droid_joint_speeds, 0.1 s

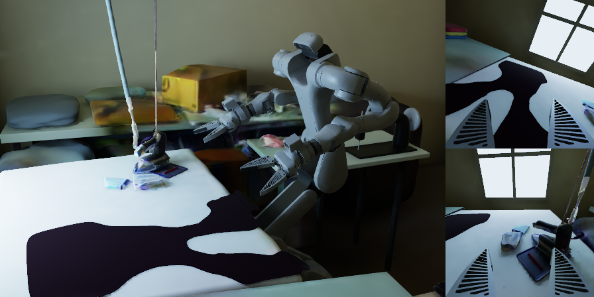R joints -143 5 9 -167 5 -25 6, 218 -265 175, 93 -1 -36, -2 -100 -1, 119. L joints 141 -18 -9 -168 -16 31 -12, 221 258 175, 94 0 -35, 11 -94 31, 119. Base. Camera 871 1558 820, -36 -87 -34, -92 38 0

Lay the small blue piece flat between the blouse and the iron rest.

[0.00, 0.00, 0.00, 0.00, 0.00, 0.00, 0.00, 0.01, 0.00, 0.00, 0.00, 0.00, 0.00, 0.00, 0.00, 0.00, 0.044, 0.031, 0.00]
